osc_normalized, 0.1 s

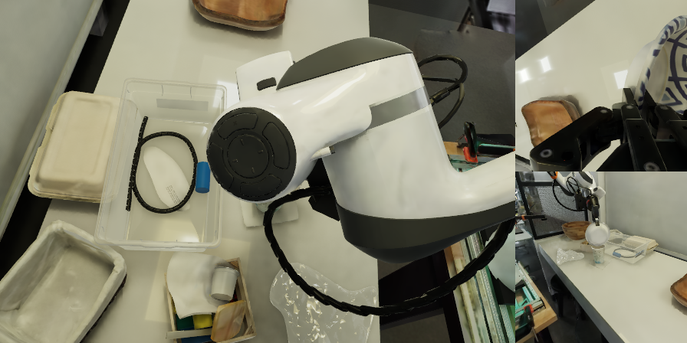R 488 -130 258, -32 -60 -73, 36 63 -68, 11. Camera 631 216 751, -13 -46 -88, -99 -1 15

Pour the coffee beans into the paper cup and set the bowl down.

[0.011, 0.020, -0.003, -0.039, 0.015, -0.007, 0.77]
